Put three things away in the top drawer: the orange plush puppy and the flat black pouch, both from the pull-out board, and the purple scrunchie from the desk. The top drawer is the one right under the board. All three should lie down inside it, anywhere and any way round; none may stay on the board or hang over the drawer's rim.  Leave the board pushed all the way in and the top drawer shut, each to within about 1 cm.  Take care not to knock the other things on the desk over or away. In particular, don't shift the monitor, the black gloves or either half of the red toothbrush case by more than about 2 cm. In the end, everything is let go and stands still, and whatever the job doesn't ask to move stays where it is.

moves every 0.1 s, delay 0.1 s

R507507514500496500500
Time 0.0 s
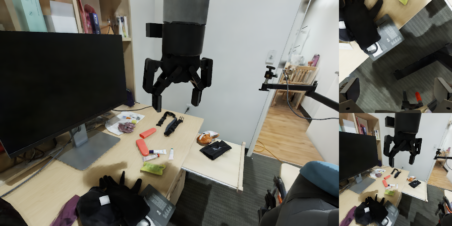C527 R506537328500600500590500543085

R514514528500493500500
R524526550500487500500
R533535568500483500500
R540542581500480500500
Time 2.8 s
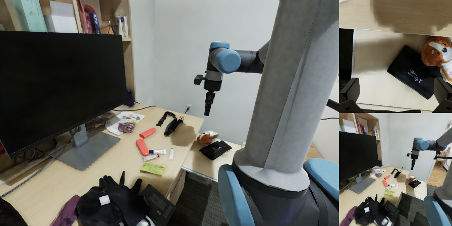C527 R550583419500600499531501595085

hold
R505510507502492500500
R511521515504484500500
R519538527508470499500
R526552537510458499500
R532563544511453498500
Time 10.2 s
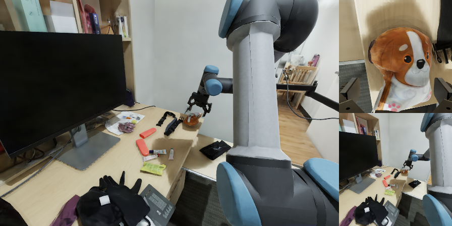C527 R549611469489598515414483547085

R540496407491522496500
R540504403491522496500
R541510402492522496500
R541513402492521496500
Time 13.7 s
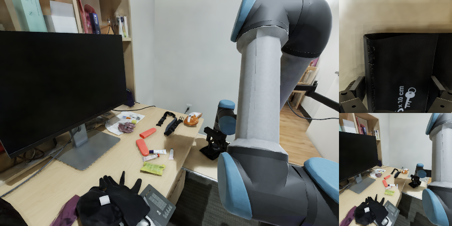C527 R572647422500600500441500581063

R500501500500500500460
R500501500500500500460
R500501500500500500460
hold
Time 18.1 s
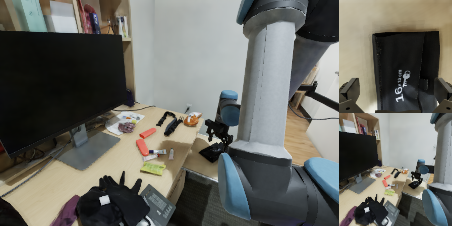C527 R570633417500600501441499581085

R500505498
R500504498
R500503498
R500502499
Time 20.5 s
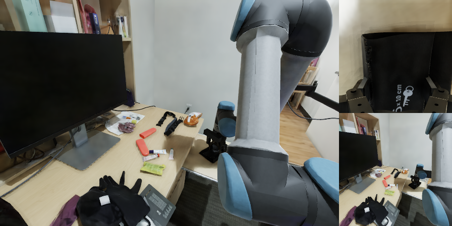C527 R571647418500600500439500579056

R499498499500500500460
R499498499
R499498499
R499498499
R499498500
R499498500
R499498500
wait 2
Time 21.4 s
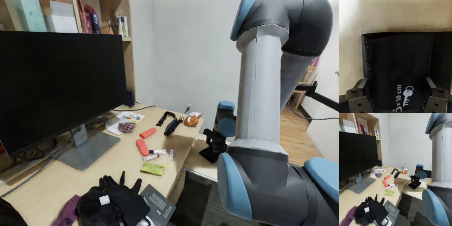C527 R571646418500600500439500579056

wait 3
R500489499
R499478498
R499479498
R499483498
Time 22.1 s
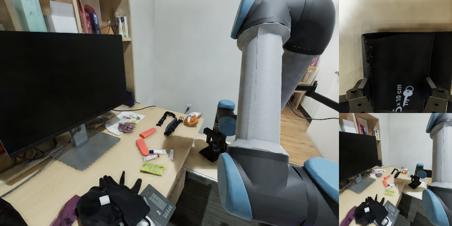C527 R570644418500600500439500579056

R500490499
R500495499
hold
hold
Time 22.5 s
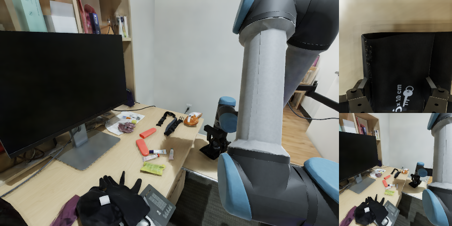C527 R570640417500600500439500579056

hold
R500502500
R500502500
R500502500
R500502500
R500502500
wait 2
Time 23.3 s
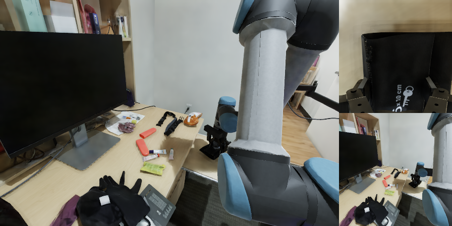C527 R570641417500600500439500579056

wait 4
R500484499
R499468497
R500445497
R502426497500499500490
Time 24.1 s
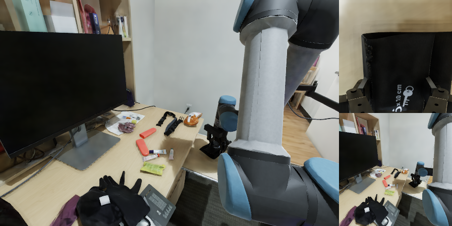C527 R570638417500600500439500579056

R490426502500494500490
R479431506500491500490
R453450513500483500490
R432466519500478500490
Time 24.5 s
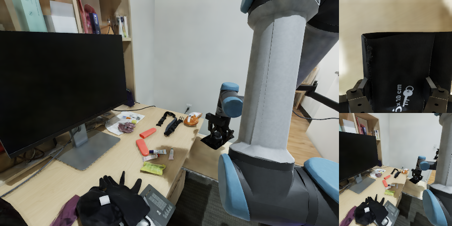C527 R568622418500600500436500577056

R414479524500472500490
R402488527500469500490
R403499526500468500490
R408509524500468500490
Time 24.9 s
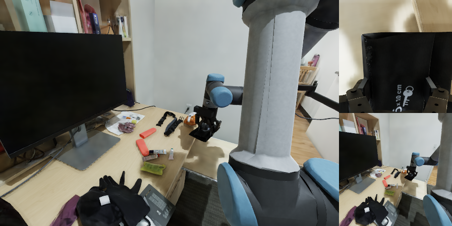C527 R550616423500600500421500562056

R428524518500476500490
R446536512500484500490
R466539507500491500490
R481539504500495500490
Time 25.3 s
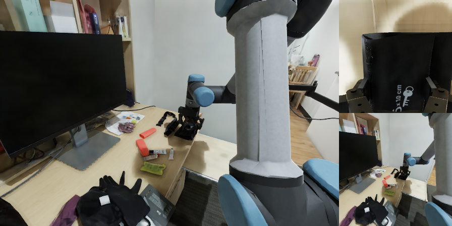C527 R532620428500600500410500544056

R490529502500498500529
R495519501500499500529
R498511500500500500529
R499506500500500500529
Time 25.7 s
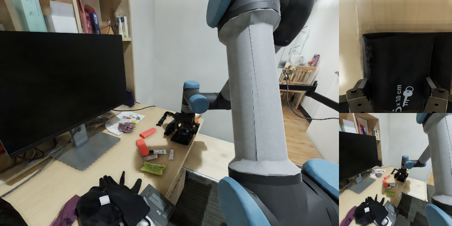C527 R528628429500600500409500541059

R499503500500500500523
R499501500500500500509
hold
hold
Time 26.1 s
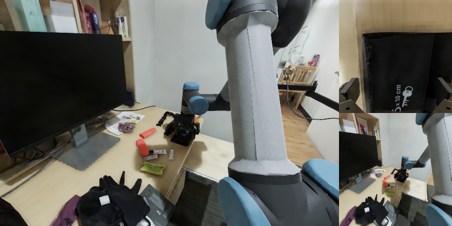C527 R528629429500600500409500541085

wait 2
R501483500
R501467500
R506451498
R511440496500501500500
R519449494500515501493
R525462491500528501493
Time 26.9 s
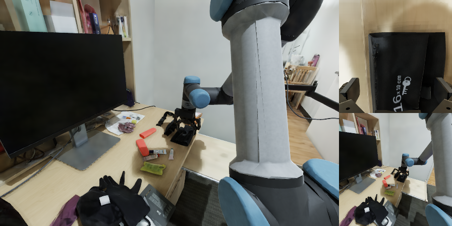C527 R529619429500600499409500541085

R536482486500544501486
R545499482500555501486
R555510479500562501485
R561517476500566501485
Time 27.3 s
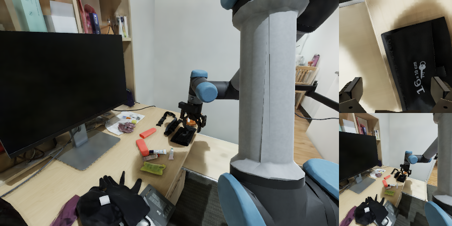C527 R536614426499600499426500567075

R571521472500564502478
R578524469500560502479
R587524466500553502470
R594524463500548501472
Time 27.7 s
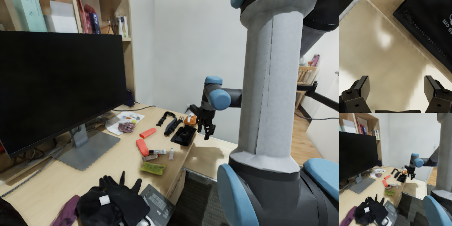C527 R552619420498600500470500595057

R598524461500543501469
R601523460500540501470
R602523459500539501468
R602524460499538501470
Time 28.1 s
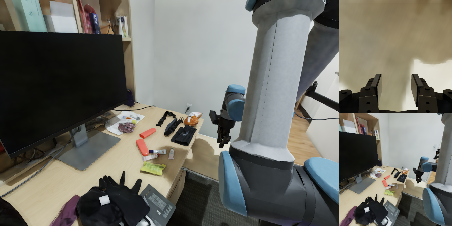C527 R575625411497600501507500600028

R600531465500531503479
R599539472501525505481
R585548481502516507494
R573555489502510507500
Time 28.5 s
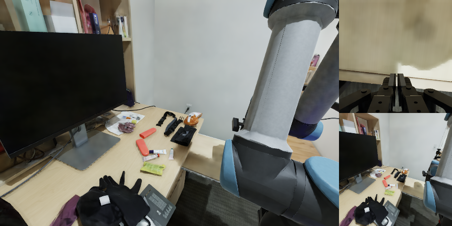C527 R599632403496600502534500594003

R545557496502504507500
R523557501502501505500
R497544508502497507500
R479530513503493508499
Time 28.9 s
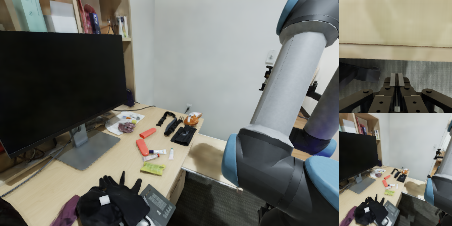C527 R612645402490599504539500592001

R460518520504489513499
R447510526506486518499
R434505531507483525499
R425503535508482530499
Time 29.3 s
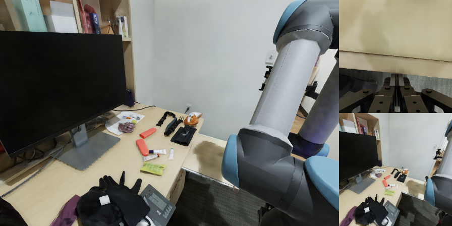C527 R605651406480598506532501595001

R418502537507482535499
R415502539507482539499
R416501538506483541499
R418501538506485543499
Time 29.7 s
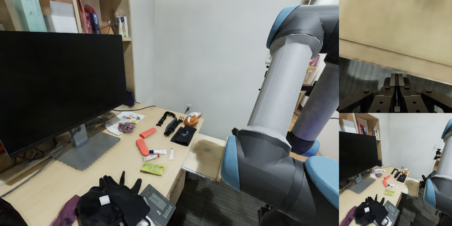C527 R586651415454588507517501599001

R420501537505487547499
R421501537503489550499
R422501537502491551499
R423500537501494551499
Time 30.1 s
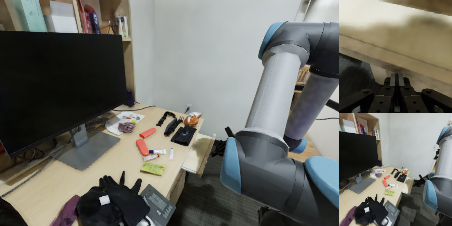C527 R567652424424565502504501600001

R428500535501497547499
R432500533500499542499
R437501532500500532499
R439501530500501522499
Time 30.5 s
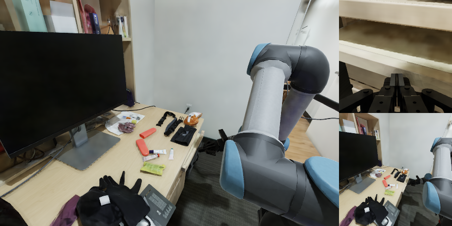C527 R549652433404529498498501600001

R448501526500501514499
R456501521500501508499
R465501517500501504499
R471501514
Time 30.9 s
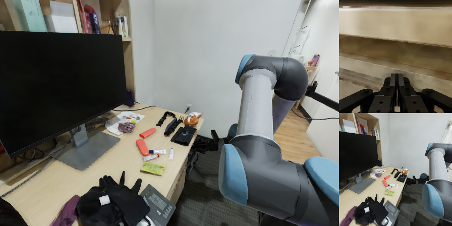C527 R536652439401515499499500600001

R480501510
R487501506
R493501503
R497501502
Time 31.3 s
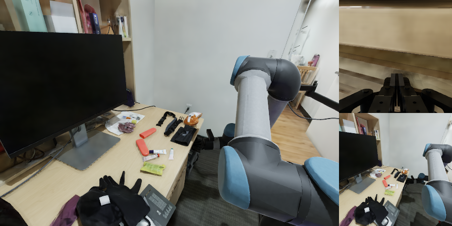C527 R531652442401514499499500600001

hold
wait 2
R513506501
R526511502
R529513504514501499514
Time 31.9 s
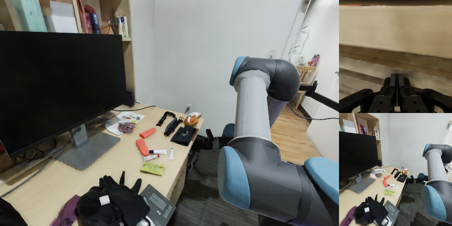C527 R531653442401514499499500600001

R527512507528502499500
R522511511543503497508
R518509515554504497508
R515508518561505496500
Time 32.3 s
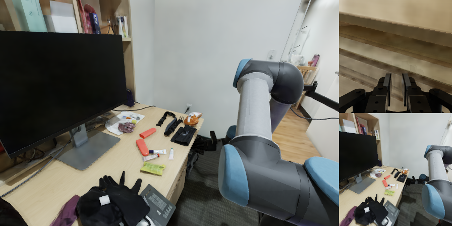C527 R537656444401515503501481598014

R513508521564505496500
R512507522566505496509
R511507523567506496509
R511507522567506495514
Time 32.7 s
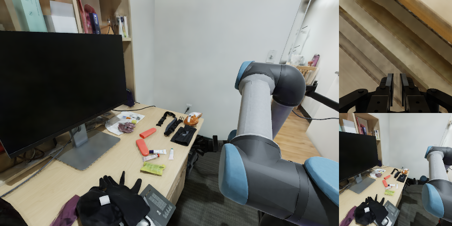C527 R540658449402513515503434575009

R511507523567506495513
R510506521561506496508
R508505519555505496507
R504504520542504497500
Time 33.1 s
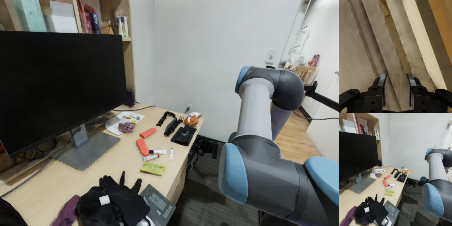C527 R542659454403506524502405532022

R500503521531503498500
R499501517521503498500
R498500512512502499500
R499500506506501499500
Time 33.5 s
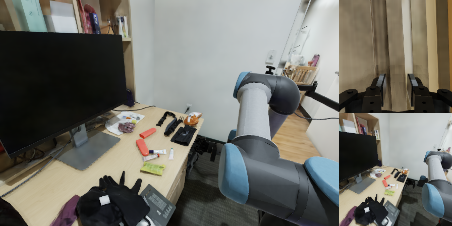C527 R542660459404501528501400504025

R500500503503500500500
hold
hold
hold
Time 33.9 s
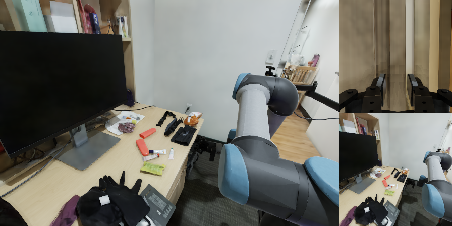C527 R542660460404500529500400500025

hold
hold
R497499499
R494499500
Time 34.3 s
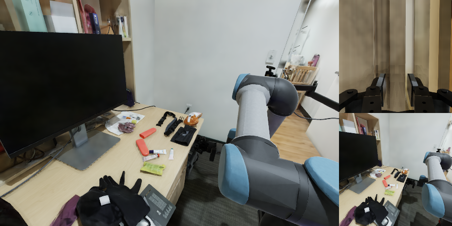C527 R542660460404500528500400500025

R488498501
R484498502
R484498502
R486498502
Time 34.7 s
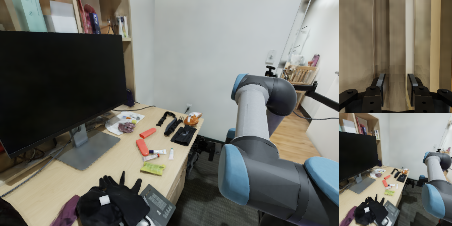C527 R540660460404500528501400500025

R489498502
R493498502
R496499502
R498499502
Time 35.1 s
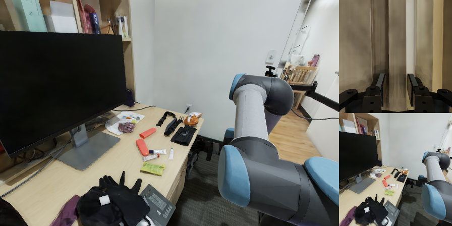C527 R537660460404500528501400501025

R499499502
R499499502
R500499502
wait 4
R500498500
R500498500
R500498500500500500475
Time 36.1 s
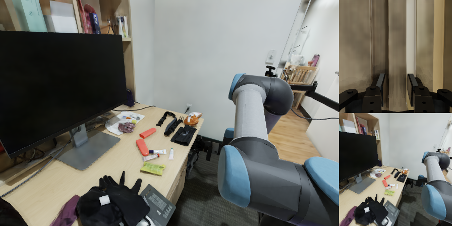C527 R536660461404500528500400500025

R500498500500500500475
R500499499500500500475
hold
R500501499500500500479
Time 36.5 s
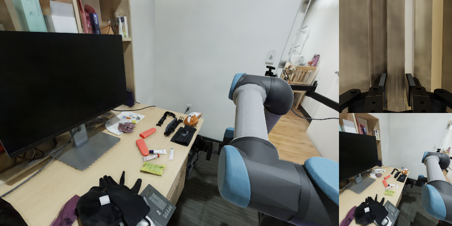C527 R536660461404500528500400500020

R500501499500500500479
R500501499500500500479
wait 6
R509501494
R518501490
R534501483
R546501477
R561501470
